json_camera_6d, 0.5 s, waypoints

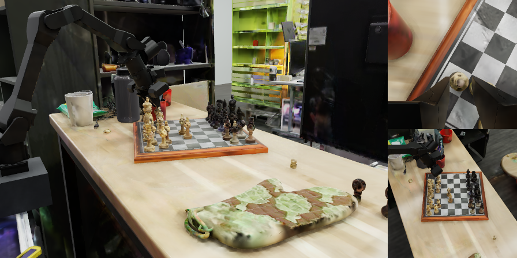R -136 -88 1140, 37 77 52, 64 20 -74, 22. Camera 324, -1 -96 -28
{"arm": {"position": [-0.136, -0.088, 1.140], "rotation": [0.671, -0.609, 0.422, 0.644, 0.196, -0.739], "gripper": 0.022}}

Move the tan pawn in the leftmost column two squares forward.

{"arm": {"position": [-0.136, -0.086, 1.140], "rotation": [0.664, -0.614, 0.426, 0.649, 0.191, -0.736], "gripper": 0.001}}
